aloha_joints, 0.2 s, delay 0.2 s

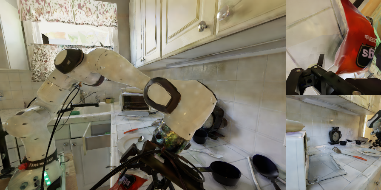R joints -18 37 -48 -89 11 85 -116, 269 -462 51, -44 33 -84, -63 56 54, 87. Camera 130 -728 368, 55 82 -15, 83 -56 -2
[-0.309, 0.639, -0.830, -1.561, 0.189, 1.489, -2.025, 1.00]

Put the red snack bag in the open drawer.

[-0.286, 0.621, -0.841, -1.618, 0.161, 1.538, -2.031, 1.00]
